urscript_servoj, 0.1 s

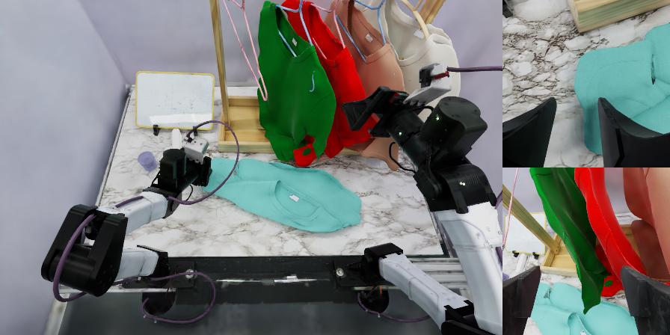R joints 12 50 66 -22 -3 20, 300 -219 392, 96 26 -13, 20 -92 -34, 90. L joints -16 77 22 25 7 3, 328 195 70, 80 -35 -49, -40 -92 0, 47. Camera -112 42 847, 49 -1 -87, -1 -100 0
servoj([0.2099, 0.8759, 1.1533, -0.3927, -0.0577, 0.3416]) # right
rq_move(0) # right
servoj([-0.2821, 1.3367, 0.3912, 0.4345, 0.1157, 0.0493]) # left
rq_move(120) # left

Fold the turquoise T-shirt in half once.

servoj([-0.2926, 1.3109, 0.3674, 0.4487, 0.0984, 0.0435]) # left
rq_move(123) # left
